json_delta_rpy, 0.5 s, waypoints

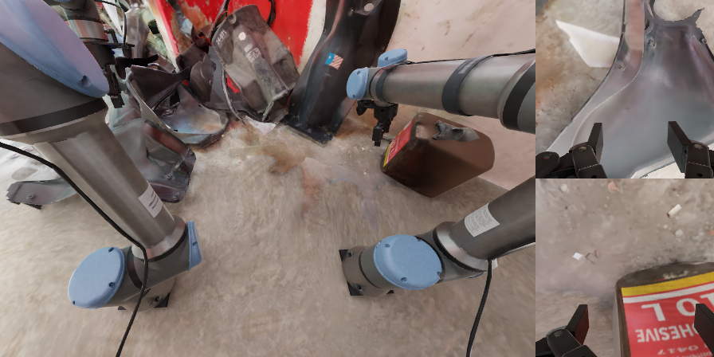R 473 -527 146, -18 -35 -92, 75 -65 10, 88. L 516 469 288, -43 -1 -90, -81 -44 39, 57. Camera -52 -5 659, 55 -5 -83, -5 -100 2

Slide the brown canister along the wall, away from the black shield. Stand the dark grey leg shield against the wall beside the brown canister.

{"right": {"position": {"x": 11.5, "y": -37.4, "z": -73.4}, "rotation": {"roll": -3.6, "pitch": 10.9, "yaw": 6.5}}, "left": {"position": {"x": 63.2, "y": 13.9, "z": -67.4}, "rotation": {"roll": -12.7, "pitch": 20.7, "yaw": -36.2}}}
